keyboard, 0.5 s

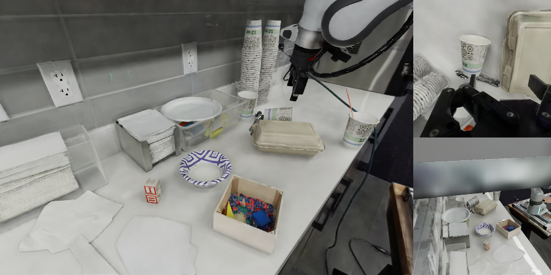R 300 254 681, 3 97 25, -17 25 -95, 87. Camera 432, 0 54 84, 100 0 0

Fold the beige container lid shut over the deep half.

-
